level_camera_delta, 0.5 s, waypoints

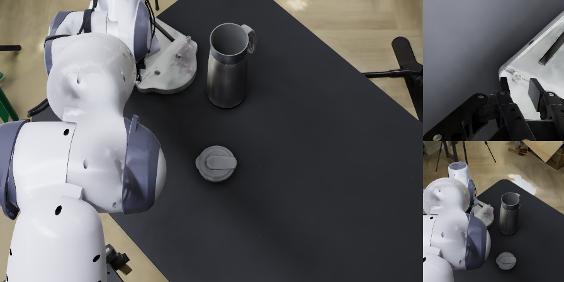R -172 1101 642, 0 100 -2, 24 2 97, 30. Camera 1169, 0 92 39, 100 0 0

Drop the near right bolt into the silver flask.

R499521503502500500499
